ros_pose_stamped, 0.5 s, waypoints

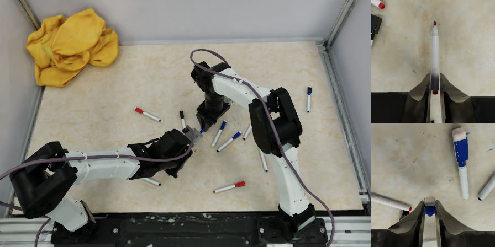R 342 -64 40, 0 -2 -100, -69 -72 1, 12. L 205 24 42, 43 -44 -79, -72 -70 0, 8. Camera -162 -22 975, 48 3 -87, 0 -100 -3
right_pose: {position: {x: 0.3424, y: -0.0640, z: 0.0402}, orientation: {x: 0.928, y: -0.371, z: 0.002, w: 0.008}}
right_gripper: {position: 0.0123}
left_pose: {position: {x: 0.2053, y: 0.0238, z: 0.0424}, orientation: {x: 0.871, y: -0.369, z: 0.299, w: 0.126}}
left_gripper: {position: 0.0081}

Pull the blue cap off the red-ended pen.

right_pose: {position: {x: 0.3503, y: -0.0537, z: 0.0331}, orientation: {x: 0.930, y: -0.365, z: -0.042, w: -0.009}}
right_gripper: {position: 0.0000}
left_pose: {position: {x: 0.1954, y: 0.0179, z: 0.0336}, orientation: {x: 0.868, y: -0.342, z: 0.336, w: 0.130}}
left_gripper: {position: 0.0000}
